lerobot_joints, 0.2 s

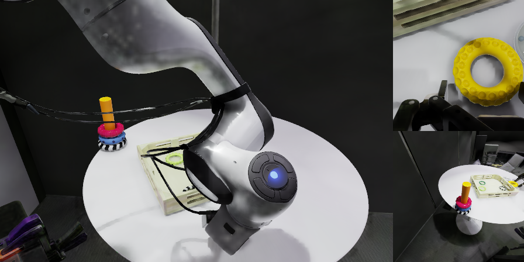R joints -14 39 -15 -114 69 135 48, 556 -210 18, 32 42 -85, 77 -64 -2, 88. Camera 183 -484 522, 60 64 -47, 73 -68 0
{"j1.pos": -14.2, "j2.pos": 39.1, "j3.pos": -15.2, "j4.pos": -113.9, "j5.pos": 68.5, "j6.pos": 134.8, "j7.pos": 47.6, "grip.pos": 100}

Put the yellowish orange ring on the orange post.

{"j1.pos": -13.7, "j2.pos": 40.6, "j3.pos": -14.3, "j4.pos": -112.7, "j5.pos": 70.3, "j6.pos": 136.9, "j7.pos": 47.1, "grip.pos": 100}
